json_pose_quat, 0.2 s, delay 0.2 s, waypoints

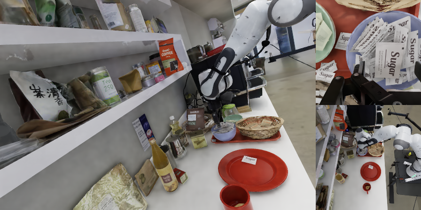R 634 -254 103, 0 0 -100, 0 100 0, 78. Camera 391 630 548, 57 -80 -21, -80 -48 -36
{"arm": {"position": [0.634, -0.254, 0.103], "rotation": [0.000, 0.001, 1.000, 0.002], "gripper": 0.078}}

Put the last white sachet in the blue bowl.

{"arm": {"position": [0.623, -0.237, 0.124], "rotation": [0.001, -0.044, 0.999, 0.001]}}
